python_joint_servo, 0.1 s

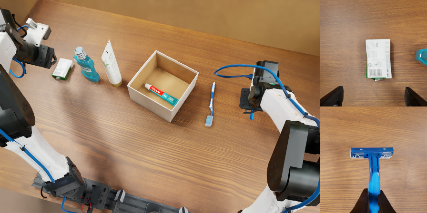R joints 6 110 71 -27 12 -2, 435 -246 65, 40 -17 -90, 4 -98 20, 10. L joints 38 105 82 -42 13 35, 367 492 144, 47 8 -88, 4 -100 -7, 66. Camera -17 -22 823, 41 11 -90, 27 -96 1
right.servo_j([0.101, 1.921, 1.234, -0.475, 0.202, -0.036])
right.gripper.move(0.010)
left.servo_j([0.658, 1.831, 1.431, -0.730, 0.229, 0.615])
left.gripper.move(0.066)

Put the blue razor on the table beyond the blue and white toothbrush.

right.servo_j([0.095, 1.924, 1.235, -0.472, 0.209, -0.027])
right.gripper.move(0.000)
